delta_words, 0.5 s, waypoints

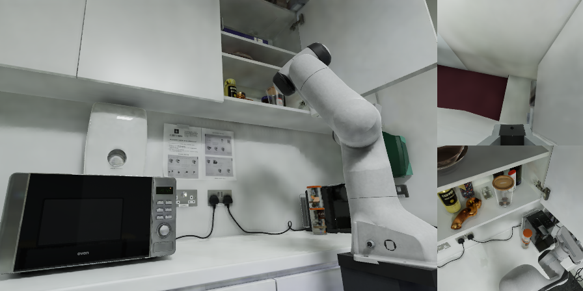R 728 -461 1099, 39 -91 15, -24 5 97, 0. Camera 145, 1 -26 97, 100 4 0

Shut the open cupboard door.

R left 8 up 50 near 9 cw 1 tipright 1
